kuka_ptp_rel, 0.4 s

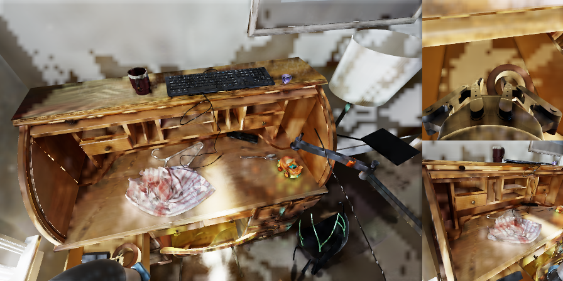R joints -144 -38 118 -197 -115 39, 466 370 64, 58 -10 -81, -17 -99 0, 44. Camera 177 -14 1054, 66 -14 -74, -22 -98 -1

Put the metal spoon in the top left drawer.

PTP_REL {A1 0.47, A2 -3.28, A3 1.63, A4 1.85, A5 -0.21, A6 0.47}
GRIP(44.3)
